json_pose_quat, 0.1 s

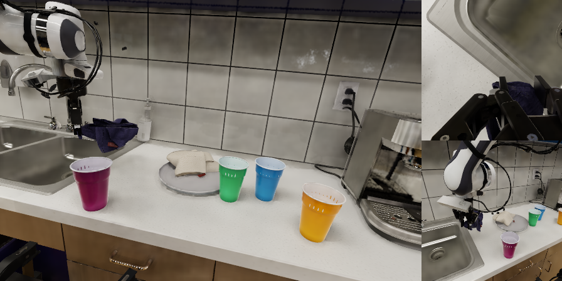R 542 272 275, 8 6 -99, 72 69 10, 37. Camera -15 -265 476, 94 16 -29, 20 -98 9
{"arm": {"position": [0.542, 0.272, 0.275], "rotation": [0.026, 0.392, 0.919, 0.045], "gripper": 0.037}}

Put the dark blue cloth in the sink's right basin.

{"arm": {"position": [0.549, 0.313, 0.262], "rotation": [0.036, 0.396, 0.916, 0.058], "gripper": 0.000}}
